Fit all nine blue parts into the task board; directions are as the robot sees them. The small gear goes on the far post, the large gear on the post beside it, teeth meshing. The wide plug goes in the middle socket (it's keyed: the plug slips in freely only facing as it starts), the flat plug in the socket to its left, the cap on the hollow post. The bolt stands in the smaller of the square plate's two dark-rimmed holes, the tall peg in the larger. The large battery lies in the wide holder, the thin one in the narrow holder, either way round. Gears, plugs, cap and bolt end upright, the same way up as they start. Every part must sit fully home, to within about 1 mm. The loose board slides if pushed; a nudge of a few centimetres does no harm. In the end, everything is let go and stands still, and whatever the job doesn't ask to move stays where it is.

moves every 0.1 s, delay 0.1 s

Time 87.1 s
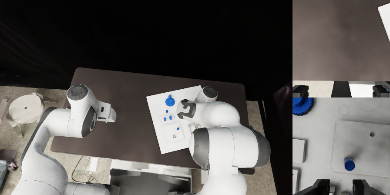C564 R577781360499600502595500532028e561646281 L445724327501600501600500491078e434638212

R505502504500506499500
R507501505500507500500
R504502503499504500500
R501502501
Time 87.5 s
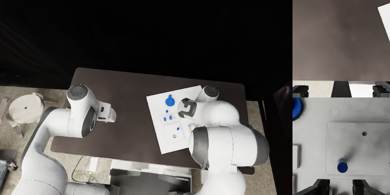C564 R579781362500600502597500524028e561647282 L445724327501600501600500491078e434638212

hold
hold
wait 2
R500506505
R498511509
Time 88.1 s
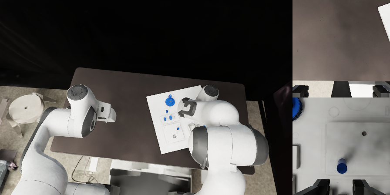C564 R579782362500600501597500524028e561647283 L445724327501600501600500491078e434638212

R497513511
R498507506
R500504502
R501505501
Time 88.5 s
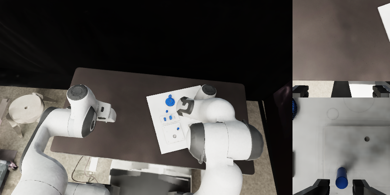C564 R579785365500600501597500524028e561650287 L445724327501600501600500491078e434638212

R500509501
R500509502
R500508502
R500507502
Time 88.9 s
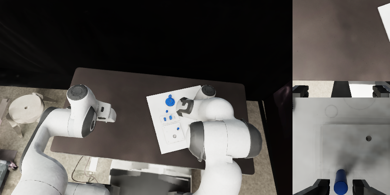C564 R579788365500600501597500524028e561652289 L445724327501600501600500491078e434638212

R500505501
R500503501
R499500500
hold
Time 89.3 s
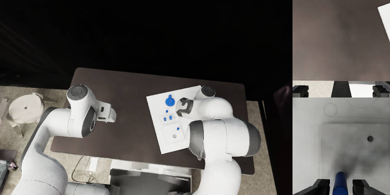C564 R579790365500600501597500524028e561653290 L445724327501600501600500491078e434638212

hold
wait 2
R500500500500500500491
R500500500500500500491
R500500500500500500485
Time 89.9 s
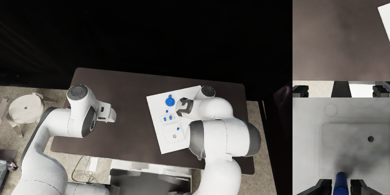C564 R579790365500600501597500524019e561653290 L445724327501600501600500491078e434638212

R500500500500500500488
R500500500500500500493
R500500500500500500493
R500500500500500500493
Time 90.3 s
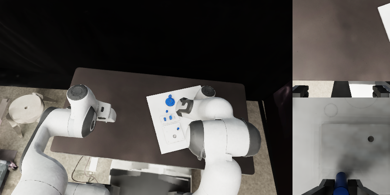C564 R579790365500600501597500524015e561653290 L445724327501600501600500491078e434638212

hold
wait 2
R500492500
R500484500
R496473495
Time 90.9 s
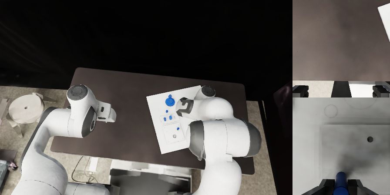C564 R579788365500600501597500524015e561652288 L445724327501600501600500491078e434638212

R492468489
R484478479
R480490473
R479499471
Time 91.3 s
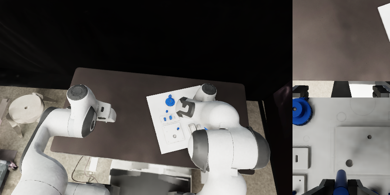C564 R574778360499600501597501524015e560645279 L445724327501600501600500491078e434638212

R479499472
R479497472
R479499472
R478501472
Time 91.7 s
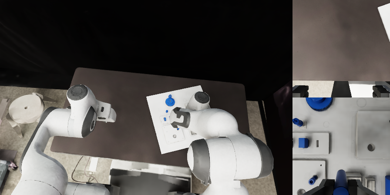C564 R564777349500600501597500524015e558640272 L445724327501600501600500491078e434638212

R478501472
R478500472
R479504474
R483507478
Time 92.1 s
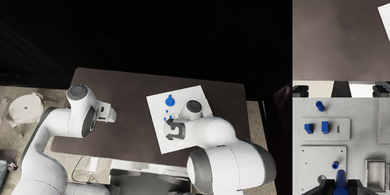C564 R555778338500600501597500524015e557638266 L445724327501600501600500491078e434638212

R486509482
R489507486
R492504491
R495506495
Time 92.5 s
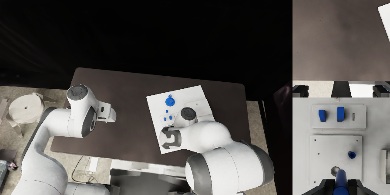C564 R549781331500600501597500524015e555637265 L445724327501600501600500491078e434638212

R498508498
R498510498
R498509499
R498508499
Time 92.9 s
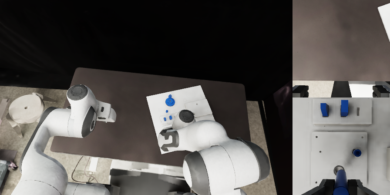C564 R548784330500600501597500524015e554639267 L445724327501600501600500491078e434638212

R498508499
R499508499
R499505500
R500502501
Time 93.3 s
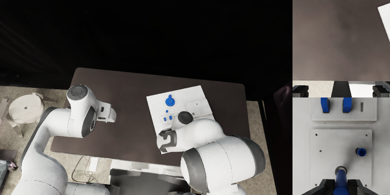C564 R547786329500600501597500524015e553640270 L445724327501600501600500491078e434638212

hold
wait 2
R499502500
R499503500
R499504500
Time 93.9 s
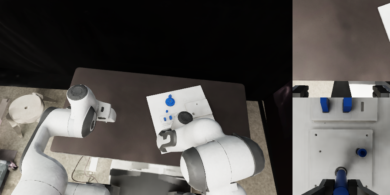C564 R547787329500600501597500524015e553640270 L445724327501600501600500491078e434638212

R500503501
R501503500
R500502500
hold
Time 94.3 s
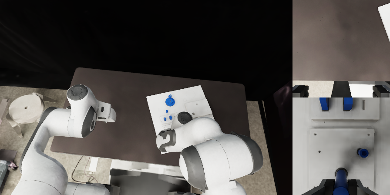C564 R547788329500600501597500524015e552641272 L445724327501600501600500491078e434638212

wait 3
R500503501
R500506501
R500506500
R500503500
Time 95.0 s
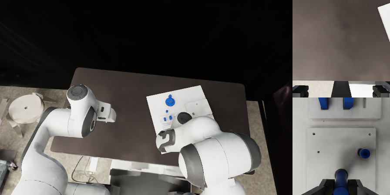C564 R547790329500600501597500524015e552642273 L445724327501600501600500491078e434638212

hold
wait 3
R500501500500500500514
R500500500500500500513
R500500500500500500511
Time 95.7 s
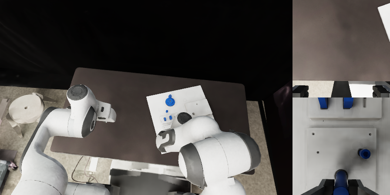C564 R547790329500600501597500524023e552642274 L445724327501600501600500491078e434638212

hold
hold
hold
hold
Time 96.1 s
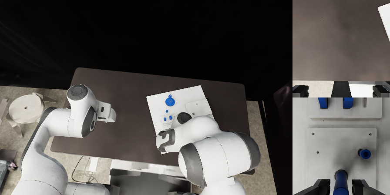C564 R547790329500600501597500524027e552642273 L445724327501600501600500491078e434638212

R500490500
R500480500
R510468501
R519464503
R531475507
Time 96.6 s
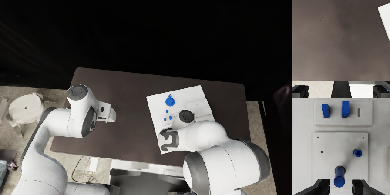C564 R549781330500600501597500524027e555638266 L445724327501600501600500491078e434638212

R534488508
R535498509
R522499507
R522498507
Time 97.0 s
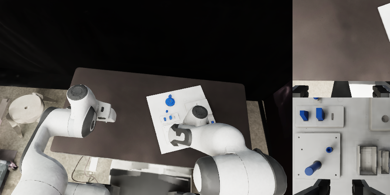C564 R561776332500600501597500524027e560635260 L445724327501600501600500491078e434638212

R526500507
R538501510
R525501508
R521501507
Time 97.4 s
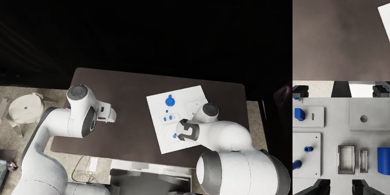C564 R574775335500600501597500524027e563636262 L445724327501600501600500491078e434638212

R525501508
R538500511
R526500508
R520502507
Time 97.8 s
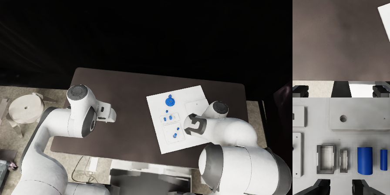C564 R586775338500600501597500524027e565637265 L445724327501600501600500491078e434638212

R524504507
R537504511
R526502508
R519507507
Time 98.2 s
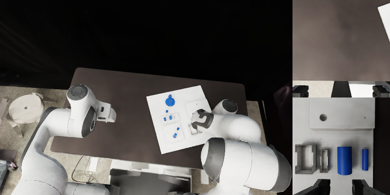C564 R597776341500600501597500524027e568639270 L445724327501600501600500491078e434638212

R519512506
R526515507
R521511507
R509505505
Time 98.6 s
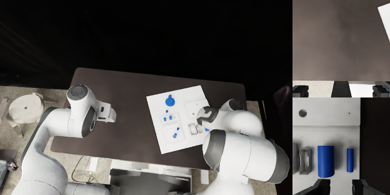C564 R606781343500600501597500524027e570643276 L445724327501600501600500491078e434638212

R505508503
R503511501
R503512502
R503509502
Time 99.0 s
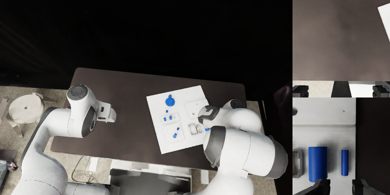C564 R608784344500600501597500524027e571645279 L445724327501600501600500491078e434638212

R503506501
R503506501
R502508501
R502507502
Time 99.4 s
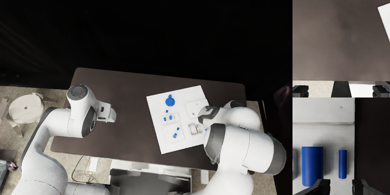C564 R609787344500600501597500524027e572647281 L445724327501600501600500491078e434638212

R502504501
hold
hold
hold
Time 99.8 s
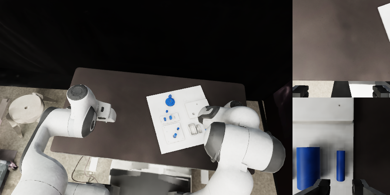C564 R610788344500600501597500524027e573648283 L445724327501600501600500491078e434638212

hold
R498506505
R497510509
R497513511
R499511506
R500508502
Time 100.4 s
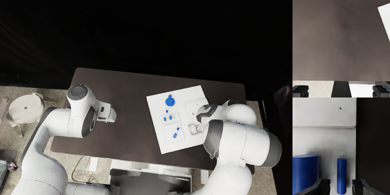C564 R609792347500600501597500524027e573651286 L445724327501600501600500491078e434638212

R500507501
R500508501
R500508502
R501508501
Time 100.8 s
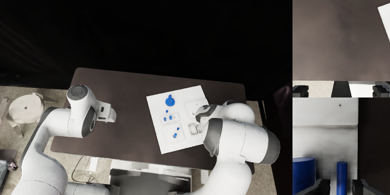C564 R608794347500600501597500524027e574652288 L445724327501600501600500491078e434638212

R501506501
R500503501
hold
hold
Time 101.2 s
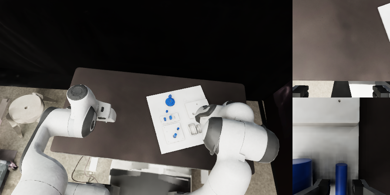C564 R609796348500600501597500524027e574654289 L445724327501600501600500491078e434638212

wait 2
R500500500500500500491
R500500500500500500491
R500500500500500500485
R500500500500500500489
R500500500500500500490
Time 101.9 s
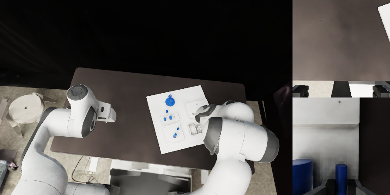C564 R608796348500600501597500524013e574654289 L445724327501600501600500491078e434638212

R500500500500500500494
R500500500500500500494
R500500500500500500494
hold
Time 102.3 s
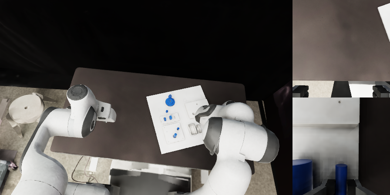C564 R608796348500600501597500524012e574653289 L445724327501600501600500491078e434638212

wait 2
R500490499
R499480499
R491467496
R483463493
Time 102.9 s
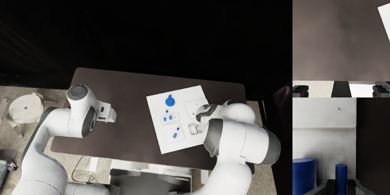C564 R608791348500600501597500524012e573651286 L445724327501600501600500491078e434638212

R472475489
R468488488
R470497488
R474503490
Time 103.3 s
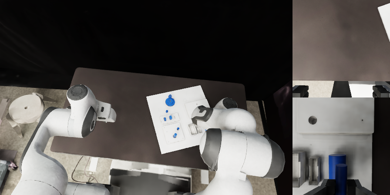C564 R597783345499600501597500524012e568644277 L445724327501600501600500491078e434638212

R478507491
R481511493
R484510496
R491505498
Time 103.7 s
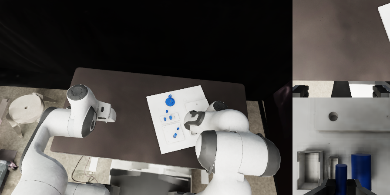C564 R588785342500600501597500524012e565643277 L445724327501600501600500491078e434638212

R496506498
R499508499
R498510499
R499509500
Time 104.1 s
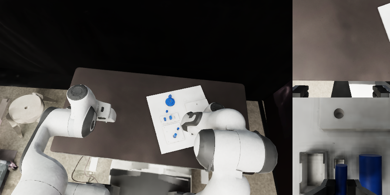C564 R586788341500600501597500524012e564645279 L445724327501600501600500491078e434638212

R499507501
R499507501
R499507500
R499505500
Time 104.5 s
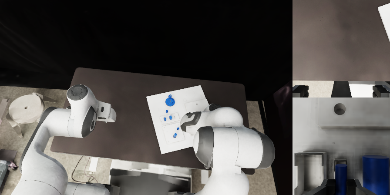C564 R585791341500600501597500524012e565646282 L445724327501600501600500491078e434638212

hold
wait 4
R500501500
R500502500
R500503500
